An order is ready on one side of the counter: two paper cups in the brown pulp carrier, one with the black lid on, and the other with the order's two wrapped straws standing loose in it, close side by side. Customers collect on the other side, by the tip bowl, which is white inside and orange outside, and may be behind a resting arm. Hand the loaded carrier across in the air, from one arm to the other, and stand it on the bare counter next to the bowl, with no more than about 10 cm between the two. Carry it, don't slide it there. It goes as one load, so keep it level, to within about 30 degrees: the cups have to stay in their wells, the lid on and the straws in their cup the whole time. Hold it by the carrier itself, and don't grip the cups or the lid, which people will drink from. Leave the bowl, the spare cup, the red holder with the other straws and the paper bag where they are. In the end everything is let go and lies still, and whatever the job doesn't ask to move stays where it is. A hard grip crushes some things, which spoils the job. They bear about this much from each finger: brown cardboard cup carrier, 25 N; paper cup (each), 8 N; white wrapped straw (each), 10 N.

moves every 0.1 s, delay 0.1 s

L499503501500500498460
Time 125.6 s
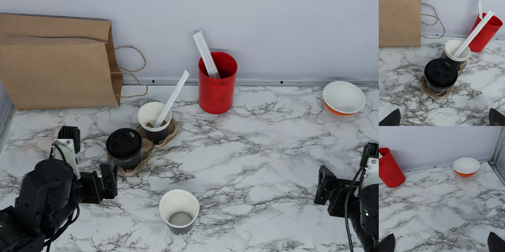C555 R573665335504541591599512490094 L445665344522550584597481486094

L499506502500499495460
L497514504500498488460
L496518508501497480484
L497519511502497474490
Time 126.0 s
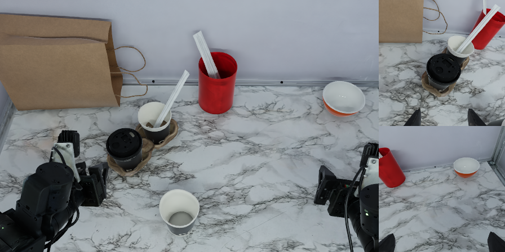C555 R573665335504541591599512490094 L443671343522552583597477489041

L499516513503497471500
L504511514503498469500
L505508515504499468500
L505506514503499467500
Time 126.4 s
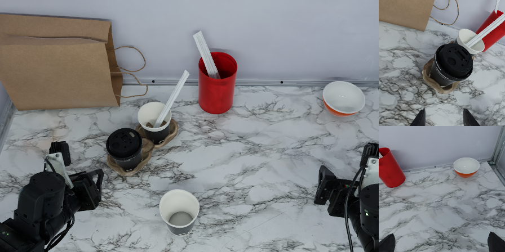C555 R573665335504541591599512490094 L440683345529550582589455496040

L505506514503500467500
L506504513503500467500
L506503513503501467500
L506502512502501467500
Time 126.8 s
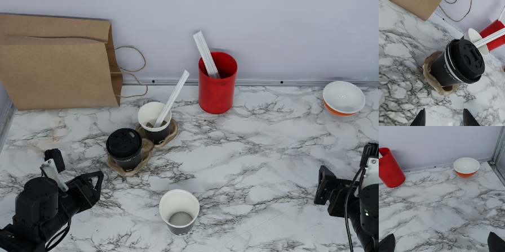C555 R573665335504541591599512490094 L438692347537546581575434503040

L505501512502501468500
L506500511502502468500
L506500510501503468500
L506499509501503469500
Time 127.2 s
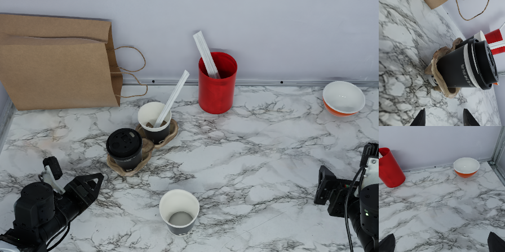C555 R573665335504541591599512490094 L437701349546540579555417510040

L505496508501503471500
L507490507503504477500
L507488506503504480500
L506487505503504482500
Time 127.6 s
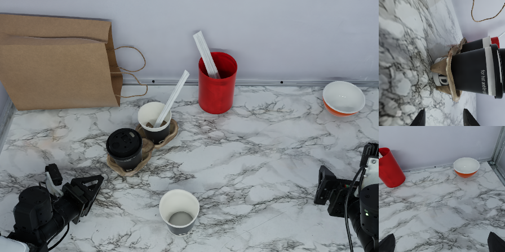C555 R573665335504541591599512490094 L438706351554534577534407516040

L505490504502504484500
L504493504502503485500
L504491504503503488500
L504491504503503488500
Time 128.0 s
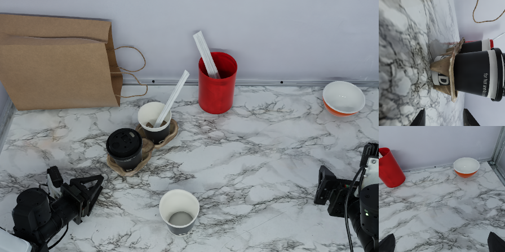C555 R573665335504541591599512490094 L438708351558530576524405520040

L503491504502503487500
L503490504503503490500
L503489504503503492500
L504485505505503495500
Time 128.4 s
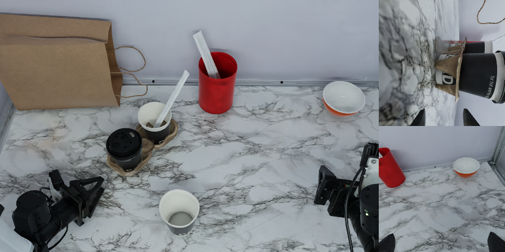C555 R573665335504541591599512490094 L438710351560528575517404523040

L503484505506502496500
L502486505506502497500
L502487505506502498500
L502489505505502498500
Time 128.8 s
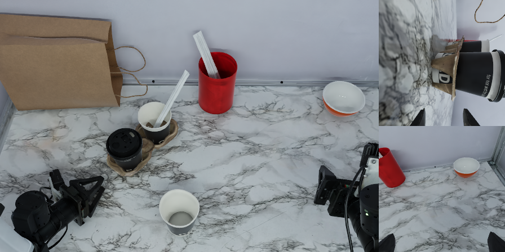C555 R573665335504541591599512490094 L438707351562525575515403520040

L502493504503501499500
L502495504
L501497503
L500499502
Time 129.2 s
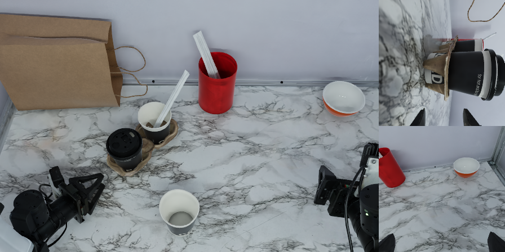C555 R573665335504541591599512490094 L439706352563522575514403518040

hold
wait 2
L505503506
L509504511
L512506514
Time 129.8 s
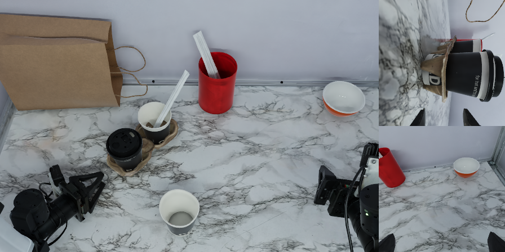C555 R573665335504541591599512490094 L439705354563521575513402516040

L510508511
L508511507497499501500
L506512506497499501500
L505513506497499501500
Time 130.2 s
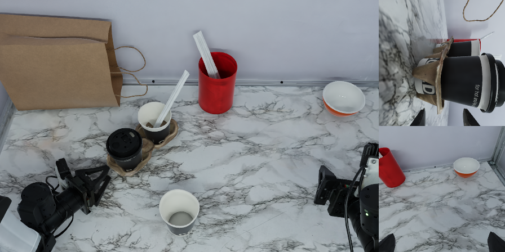C555 R573665335504541591599512490094 L442705357564520574513402515040

L504512504497499501500
L505509504497499501500
L506507505497498501500
L505506504497498501500
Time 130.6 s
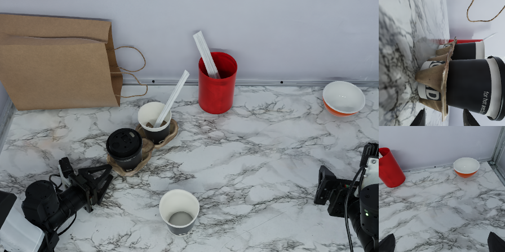C555 R573665335504541591599512490094 L443706359564520574513402515040

L504507503497498501500
L502509502496498502500
L502509501496498502500
L502509501497499501500
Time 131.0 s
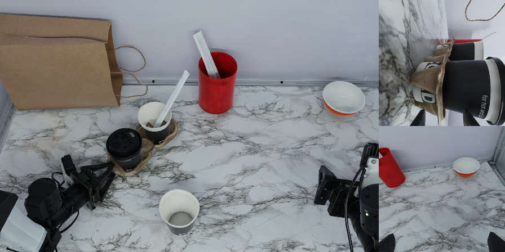C555 R573665335504541591599512490094 L444706360564520574513402515040

L502508499497499501500
L501508499497499501500
L501506500498498501500
L501506500498498501500
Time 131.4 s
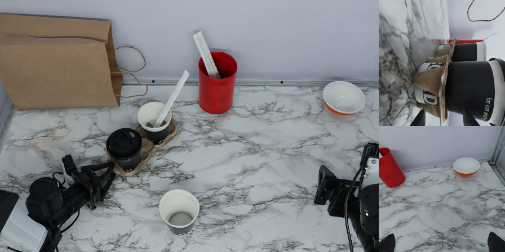C555 R573665335504541591599512490094 L444707360564521574513402516040

L501506499
L500505499
L499504500
L499502500
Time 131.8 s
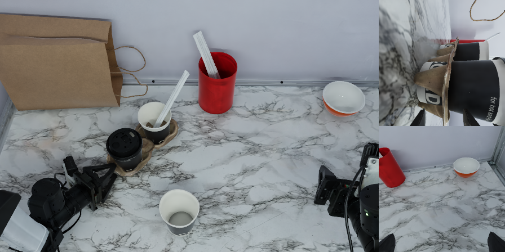C555 R573665335504541591599512490094 L445708360563522574514402517040

hold
hold
hold
hold
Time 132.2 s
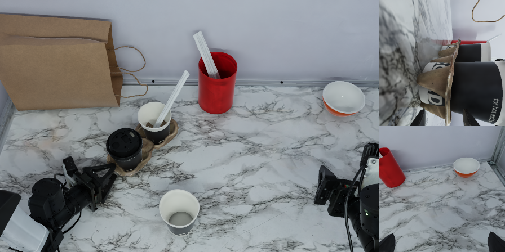C555 R573665335504541591599512490094 L445708360563523574514403518040

L502499501500501500482
L504499502500501500482
L504499502500500500471
L503498502501500500482
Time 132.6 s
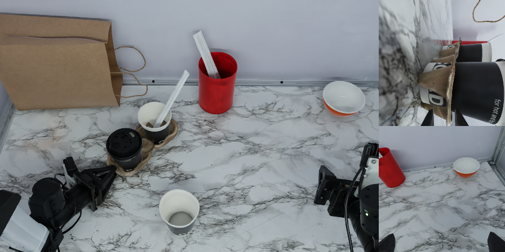C555 R573665335504541591599512490094 L445709360563523574514403518015

L502499501500500500491
L501502500
hold
hold
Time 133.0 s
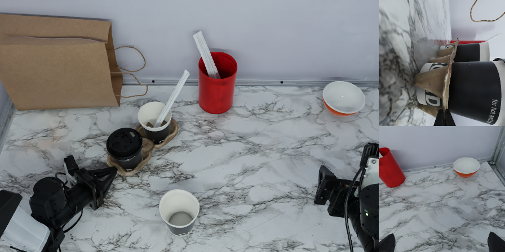C555 R573665335504541591599512490094 L445708360563522575514402517003

R498501501500498502460 L501500500
R497502502501497504460 L501498500500501500500
R492505505501492510460 L501493500502502499500
R490506508502488516484 L501489500503503497500
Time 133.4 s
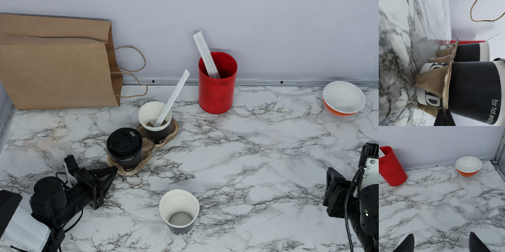C555 R571667335500542591599514493050 L446708361563522575514402517003

R487504511502486521489 L502481500505505496500
R482500512503483525500 L504474501507507494500
R477498512503481526500 L509466501508511493500
R475499512501480527500 L510459502510513492500
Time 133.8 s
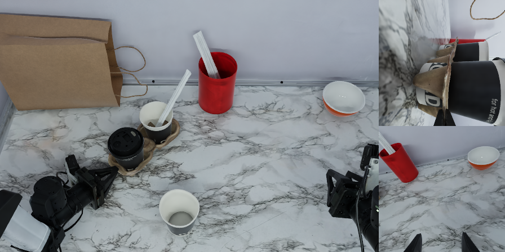C555 R570671338483542589595531504040 L447707361566521572512402517003

R474499512500480526500 L513455503510516493500
R473497512499479527500 L515453502509518495500
R473496511498479526500 L517454501508519496500
R474496510497479526500 L517454501508520497500
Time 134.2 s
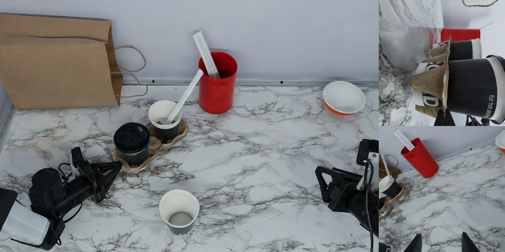C555 R565675342460540582584552515040 L451701362575516564509401514003

R475494509495479525500 L517459500507520498500
R475491511495479524500 L517465500506520499500
R475486513495479523500 L517468499506519499500
R475481516496479523500 L517469498507519499500
